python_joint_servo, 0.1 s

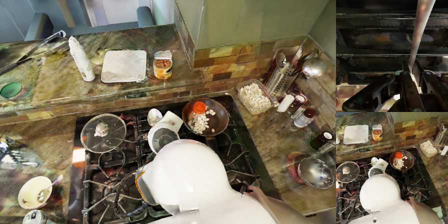R joints 22 9 -25 -147 -21 191 21, 578 15 75, 55 0 -83, -1 100 0, 13. Camera 155 50 814, 58 -10 -81, -18 -98 0
arm.servo_j([0.384, 0.161, -0.431, -2.569, -0.374, 3.342, 0.359])
arm.gripper.move(0.013)

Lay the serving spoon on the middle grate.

arm.servo_j([0.385, 0.168, -0.431, -2.549, -0.382, 3.336, 0.372])
arm.gripper.move(0.000)
